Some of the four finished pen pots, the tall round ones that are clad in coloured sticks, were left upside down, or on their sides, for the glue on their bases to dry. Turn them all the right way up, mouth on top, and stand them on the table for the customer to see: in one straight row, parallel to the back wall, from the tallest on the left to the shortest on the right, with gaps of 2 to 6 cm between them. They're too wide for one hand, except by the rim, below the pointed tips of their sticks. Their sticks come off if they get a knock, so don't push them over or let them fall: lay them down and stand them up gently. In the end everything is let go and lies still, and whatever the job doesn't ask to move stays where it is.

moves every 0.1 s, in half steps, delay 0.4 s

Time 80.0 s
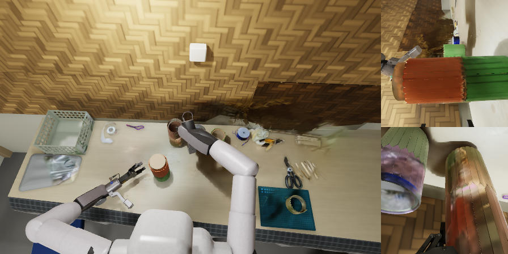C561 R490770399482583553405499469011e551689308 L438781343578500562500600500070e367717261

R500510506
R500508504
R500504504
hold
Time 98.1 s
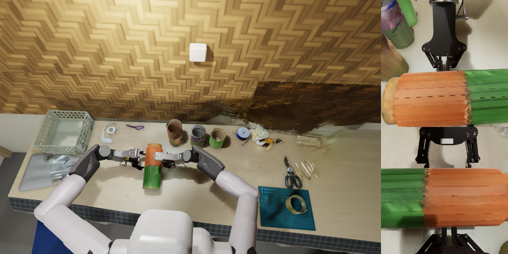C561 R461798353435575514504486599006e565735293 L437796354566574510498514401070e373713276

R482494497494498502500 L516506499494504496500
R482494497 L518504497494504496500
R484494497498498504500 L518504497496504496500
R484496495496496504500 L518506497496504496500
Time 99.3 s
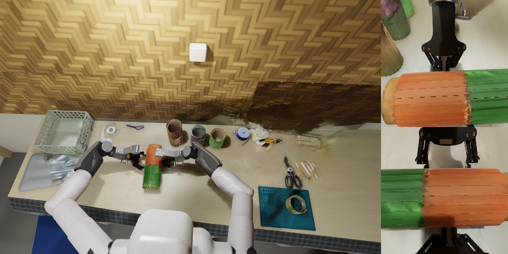C561 R460804354435576505504498600006e559735295 L436801355566575501499502400070e378716283

R484490495 L518500495
R484490495 L518498495
R484490495 L518498495
R484488495 L518498495
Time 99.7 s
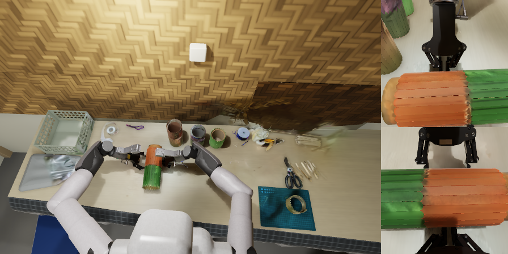C561 R460805354434575503505500600006e558735295 L436803355566575500498501400070e379717283

R484488495 L520498495
R484488495 L520498495
R484488495 L520498495
R484492495 L520500495
R484496495 L520504495
R484496495 L520506495
R484498495 L520506495
R484498495 L520506495
R484496495 L520504495
R484496495 L520506497
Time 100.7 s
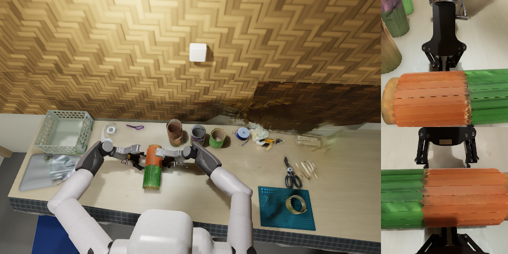C561 R460806354434575503505500600006e557736295 L436804355566575499499501400070e380717284

R500500500500500500500 L500500500500500500500
L500500500
R500498500 L500500500
hold
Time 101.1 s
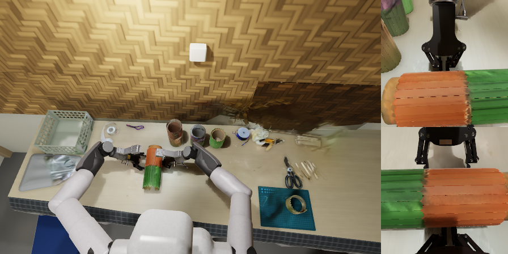C561 R460807354434575503504500600006e557736295 L436805355566575500498501400070e380718284

hold
hold
R508498499 L494500502
R514500499 L486500501
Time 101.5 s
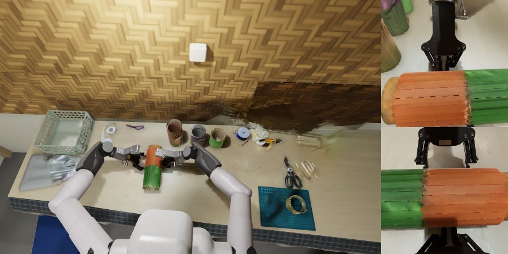C561 R460807354434575503505500600006e557736295 L436805355566575499499501400070e380718284

R544478499500500500539 L479478489500500500476
R566456498500500500539 L476454476500500500476
R580444505502502500526 L476442472502500500485
R580442503502500500507 L480440471
R580442501 L478440469
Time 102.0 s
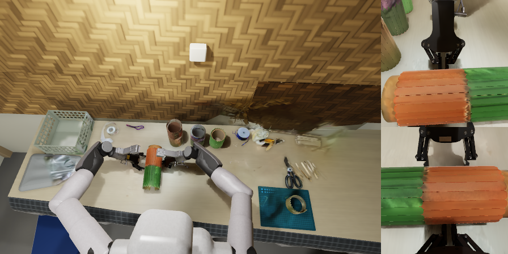C561 R463805353434575502504500600019e561735294 L434804354566575499498500400061e378716282

R578442503 L478440469
R578444503 L478440471
R578444503 L478440471
R548466505 L487464485
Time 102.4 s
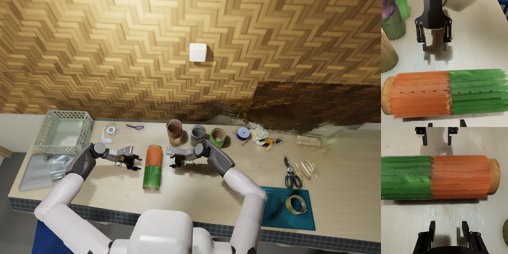C561 R477795353434575502504500600045e573731292 L430794348566575499498500400047e372711276

R516488505 L496486498e496484494
Le500490502
hold
hold
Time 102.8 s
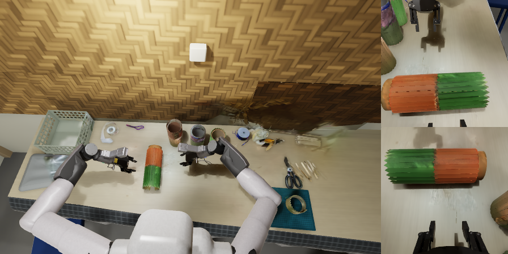C561 R493784353434575503504499600045e584725288 L425783342566575499498501400047e367706268

hold
hold
hold
L507504487516498503500
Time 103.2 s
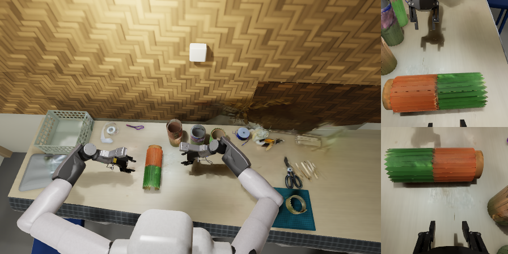C561 R492784353434575503504499600045e585725288 L425782342566575499498501400047e366704266

L512508475532496504500
L515512455534496502500
L515514449534496502500
L514514443534498504500
L514514439534496504500
L514516437534496502500
L513518433532496502500
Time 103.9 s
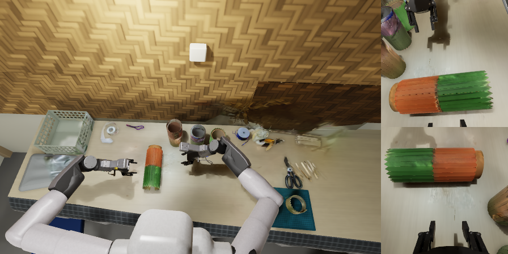C561 R492784353434575503504499600045e585725288 L428783339564574520501525403047e363701255

L512518433532496502500
L513518433532496502500
L514520437532496502500
L516520439530496502500
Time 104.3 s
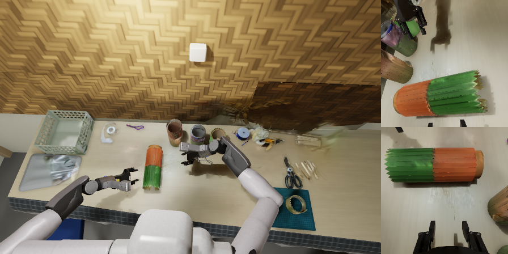C561 R492784353434575503504499600045e585725288 L430786327561566545502555416047e361696240

L516522443530496502500
L520522445532496502500
L523522450532496504500
L523524456530496504500
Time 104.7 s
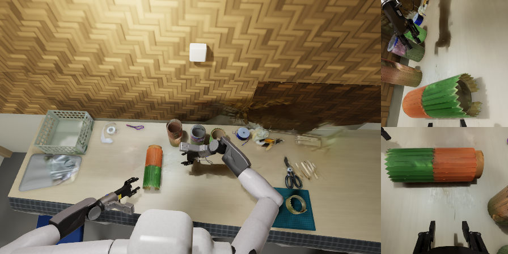C561 R492784353434575503504499600045e585725288 L433787318558554561503574433047e361694236

L526522466532498504500
L528524472532498504500
L533522484532498504500
L536520492530498504500
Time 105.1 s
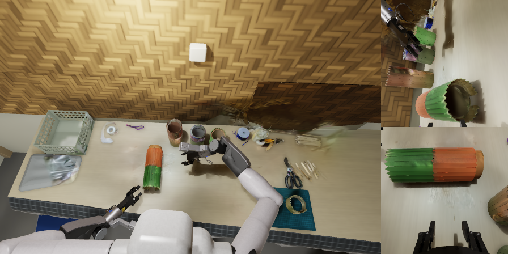C561 R492784353434575503504499600045e585725288 L436789310554536576503590456047e361700242

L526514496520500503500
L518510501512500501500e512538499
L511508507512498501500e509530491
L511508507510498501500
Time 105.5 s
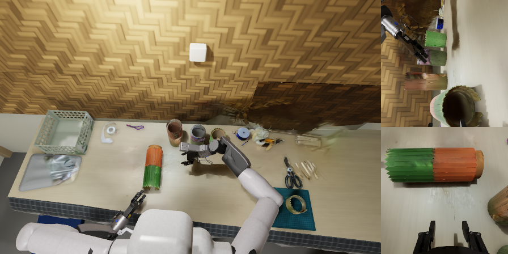C561 R492784353434575503504499600045e585725288 L442792307551514585501599483047e365715253

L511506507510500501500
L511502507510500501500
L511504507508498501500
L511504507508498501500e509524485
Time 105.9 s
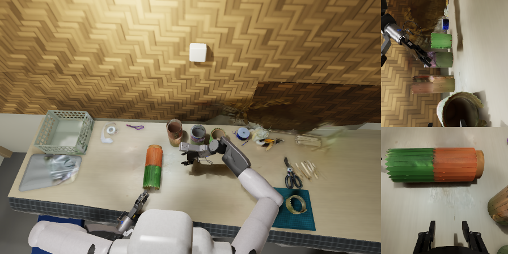C561 R492784353434575503504499600045e585725288 L445793308550507586501600491047e368723255

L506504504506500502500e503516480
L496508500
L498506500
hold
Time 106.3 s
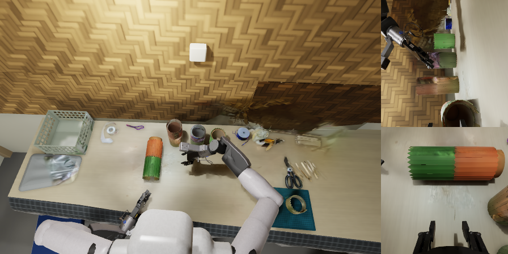C561 R492784353434575503504499600045e585725288 L448793309550501587500600499047e369727256

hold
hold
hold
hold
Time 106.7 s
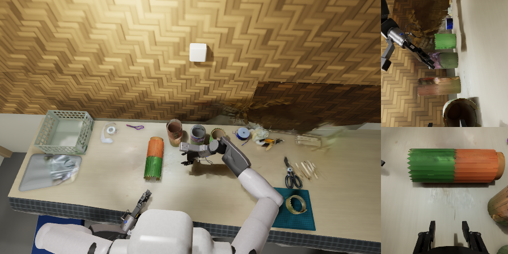C561 R492784353434575503504499600045e585725288 L448793309550500587500600500047e370729254

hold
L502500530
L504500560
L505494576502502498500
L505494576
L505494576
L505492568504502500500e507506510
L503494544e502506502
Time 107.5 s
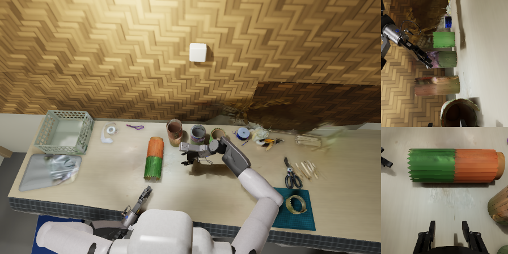C561 R492784353434575503504499600045e585725288 L449794316550501586500600499047e370729256

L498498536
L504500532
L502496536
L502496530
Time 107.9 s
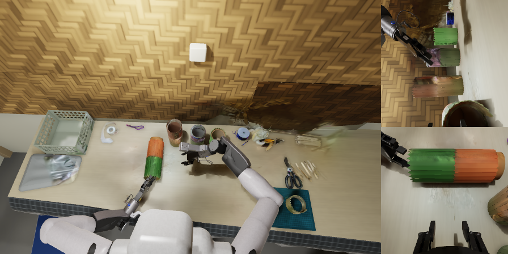C561 R492784353434575503504499600045e585725288 L449793331552499586500600501047e372730259

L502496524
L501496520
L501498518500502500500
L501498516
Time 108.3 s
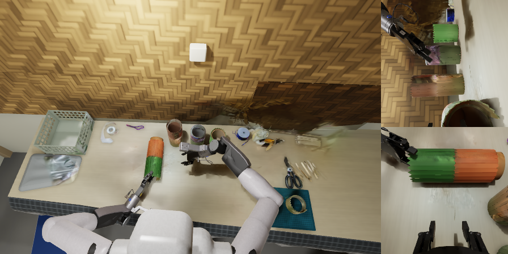C561 R492784353434575503504499600045e585725288 L450794336552500586500600500047e373730260

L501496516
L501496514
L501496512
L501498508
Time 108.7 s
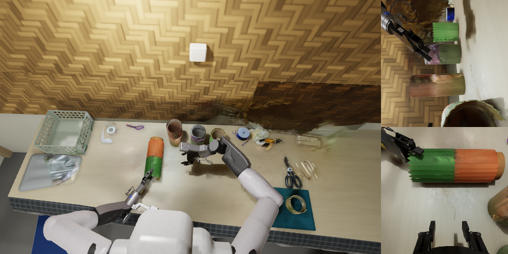C561 R492784353434575503504499600045e585725288 L450794339552500585500600500047e373731262

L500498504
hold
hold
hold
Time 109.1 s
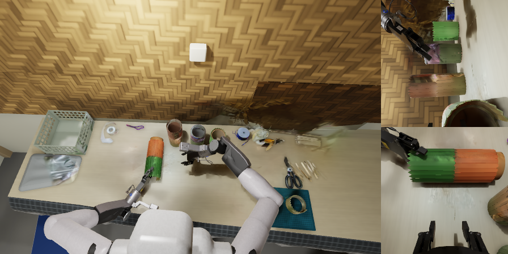C561 R492784353434575503504499600045e585725288 L451794342553500585500600500047e374731263

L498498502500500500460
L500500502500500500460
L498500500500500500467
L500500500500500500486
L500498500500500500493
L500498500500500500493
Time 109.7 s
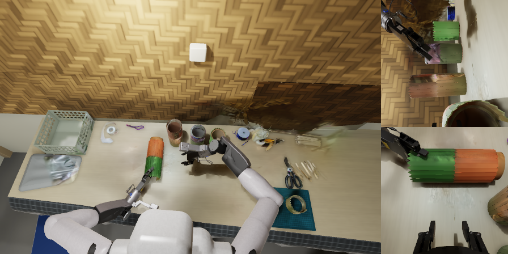C561 R492784353434575503504499600045e585725288 L451793342553500585500600500024e374731263

L500498500500500500493
L500488500
L500476500
L500456500
L502442500
L502460502
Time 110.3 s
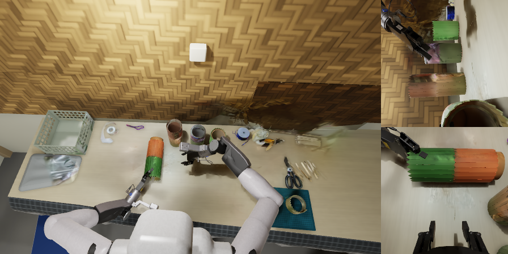C561 R492784353434575503504499600045e585725288 L450793342552501585500600499008e373729262

L500482502
L500496502
L500496502
L502496502
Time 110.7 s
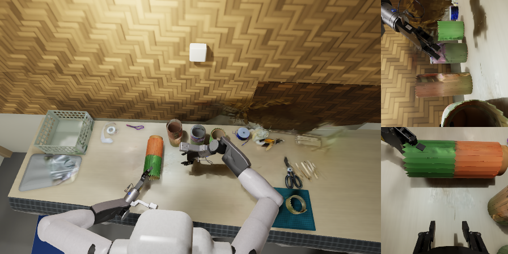C561 R492784353434575503504499600045e585725288 L451786342552501585500600499008e371726261

L502496502
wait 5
L499480512
L496462524
L491446541494496496493
L487442547485492493493
L489440545479488489493
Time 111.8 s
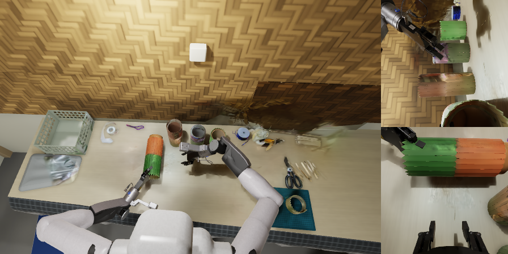C561 R492784353434575503504499600045e585725288 L451784342552501585500600499008e370724261

L491448543473486488493
L495452540471486486493
L493452543473486486493
L491452545473488486493
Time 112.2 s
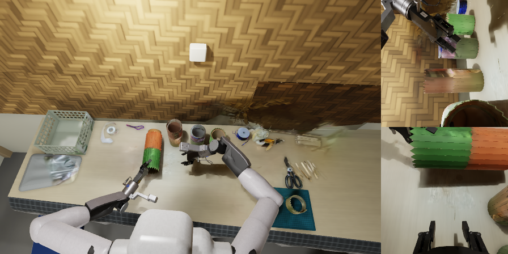C561 R492784353434575503504499600045e585725288 L449775350549507587503599491008e367718260

L491454549473488486493
L491454551473486488493
L491456551473486488493
L495458550475486486493
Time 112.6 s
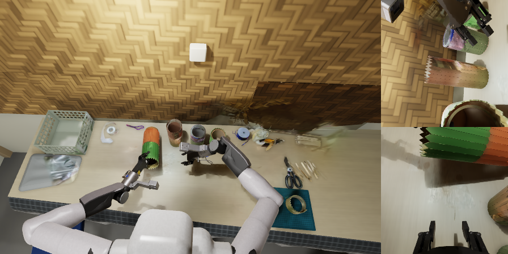C561 R492784353434575503504499600045e585725288 L448768358541523588515594469008e365713259

L494460553475486486493
L492466555473486488493
L490466557473486488493
L492468557473486486493
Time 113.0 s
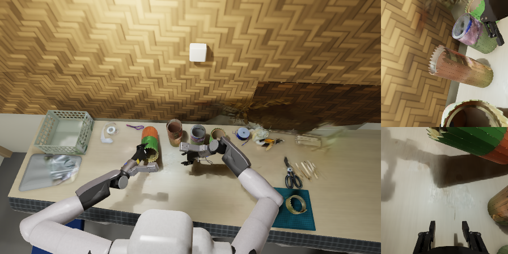C561 R492784353434575503504499600045e585725288 L446761368535539585528582451008e365710261

L490472557473484486493
L490478555473484486493
L492482553473486486493
L492488553471486486493
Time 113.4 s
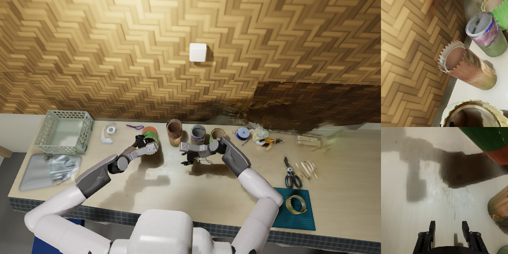C561 R492784353434575503504499600045e585725288 L444756379531557577543564436008e369709270

L491490551471484486493
L491494549471484486493
L491500549471486486493
L491508547471484486493
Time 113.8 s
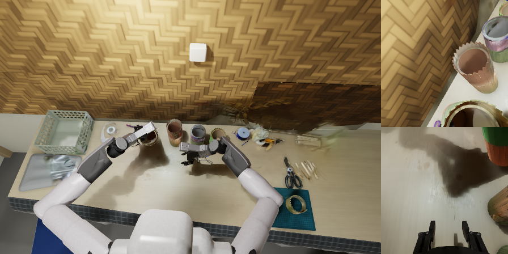C561 R492784353434575503504499600045e585725288 L443754387529568567554546430008e374709279

L491514543469484486493
L494518534471486488493
L494516528477488490493
L496518522481490491493
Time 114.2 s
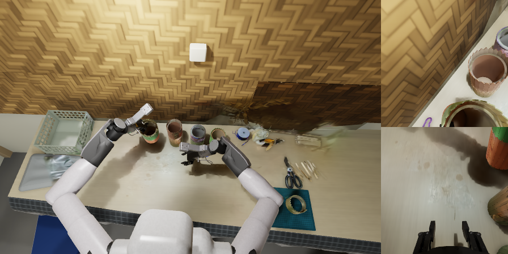C561 R492784353434575503504499600045e585725288 L441754396530579554565525428008e382707290

L495512512488494495493
L497510508494498498493
L497512508
L497514508
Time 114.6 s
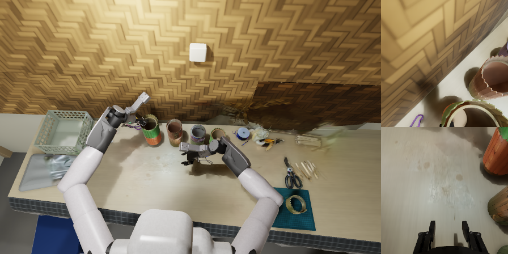C561 R492784353434575503504499600045e585725288 L440757402533585541572505431008e391704298

L496512506498498498493e508490505
L498514506e509490507
L495512508
L496510506
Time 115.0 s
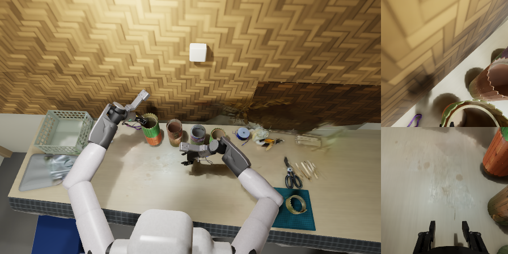C561 R492784353434575503504499600045e585725288 L440759405533586538574502432008e396703301

L498506502
L498504500
L498504498
L498504498
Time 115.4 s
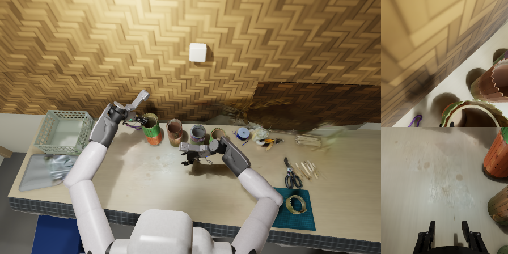C561 R492784353434575503504499600045e585725288 L440761406533586538574501433008e397702302

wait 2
L498506500
L500508500
L500510500
L502512500
L502514500
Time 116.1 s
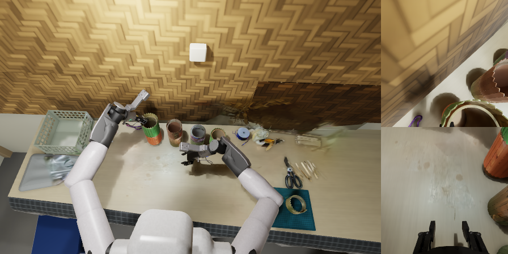C561 R492784353434575503504499600045e585725288 L439762406533586538574501433008e397702302

L500500500
L500500500
hold
hold
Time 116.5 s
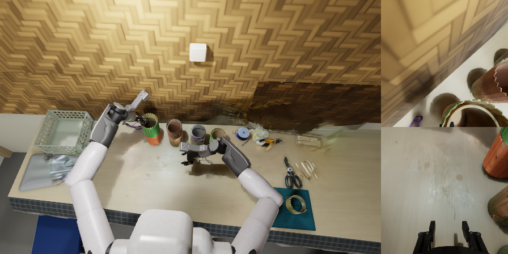C561 R492784353434575503504499600045e585725288 L439763407533586538574501433008e397702302

hold
L500502500502500500519
L500502500502500500519
L500502498500500500514
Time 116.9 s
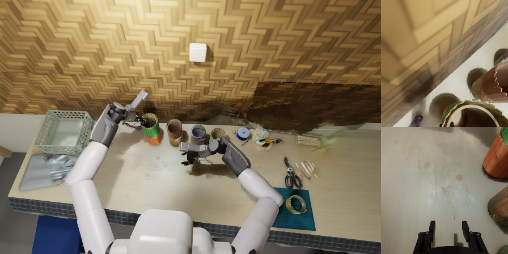C561 R492784353434575503504499600045e585725288 L439763407534586538574501433008e398702302

hold
hold
hold
hold
L498474498
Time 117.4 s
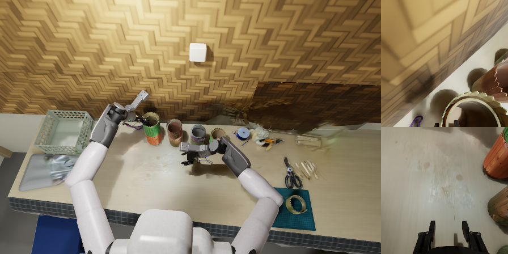C561 R492784353434575503504499600045e585725288 L439763407533586538574501433025e397703302

L496448494
L494430496
L494430496
L492432497
L494432496
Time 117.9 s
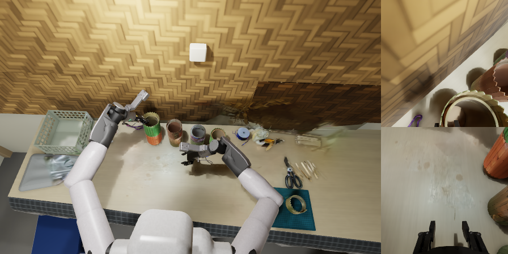C561 R492784353434575503504499600045e585725288 L439758406533586538574501433025e397701302

L461432487502500500521
L430432477502500500521
L408432474500498502513
L414430474e463448462
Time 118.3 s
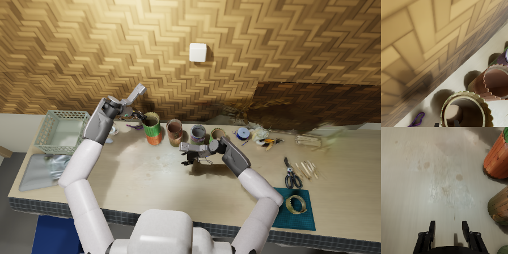C561 R492784353434575503504499600045e585725288 L438747405534586538574501433025e394695301

L414428474
L408430474
L443456486
L480484497
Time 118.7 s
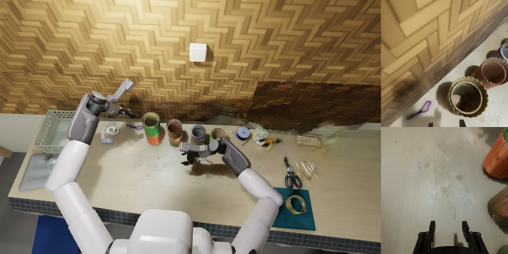C561 R492784353434575503504499600045e585725288 L425734399534586537574500432045e388688296

hold
hold
hold
hold
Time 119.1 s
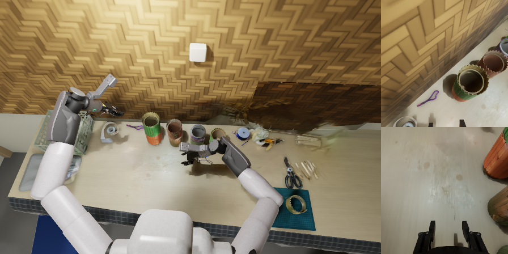C561 R492784353434575503504499600045e585725288 L412723395533586538574501433045e384681290

hold
hold
hold
hold
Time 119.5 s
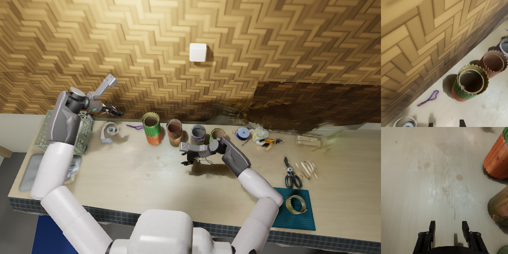C561 R492784353434575503504499600045e585725288 L412723395533586538574501433045e384681290

hold
hold
hold
hold
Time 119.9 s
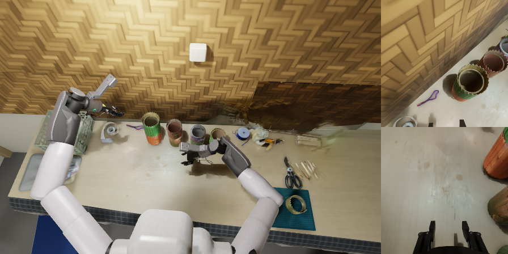C561 R492784353434575503504499600045e585725288 L412724395533586538574501433045e384681290

hold
hold
hold
hold
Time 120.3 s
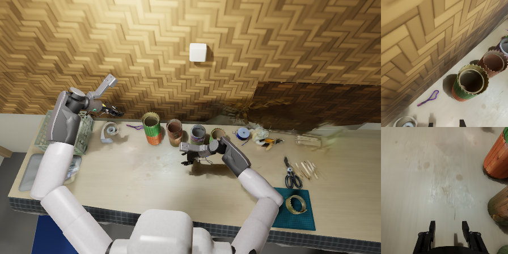C561 R492784353434575503504499600045e585725288 L412723395533586538574501433045e384681290

done
